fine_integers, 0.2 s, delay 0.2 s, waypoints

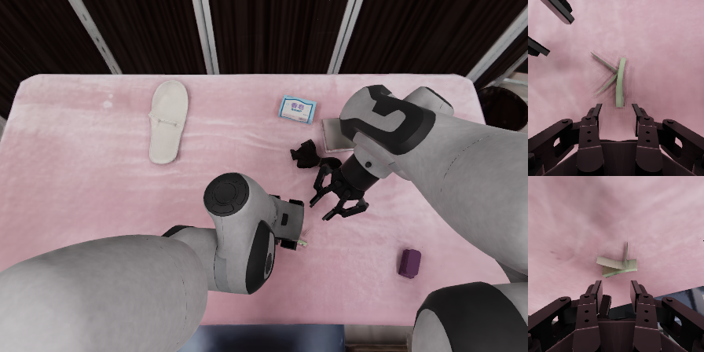R 448 -148 102, -41 50 -76, -70 -71 -10, 33. L 396 -45 74, 7 -26 -96, -98 17 -11, 33. Camera 217 -14 849, 38 0 -93, 4 -100 1
44828,-14839,10177,-24864,9612,8451,3308,39562,-4460,7393,19159,-23087,3719,3334

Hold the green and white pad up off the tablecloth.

43047,-14019,7965,-24999,9699,8329,3303,39462,-5532,4136,19133,-23084,3647,3330
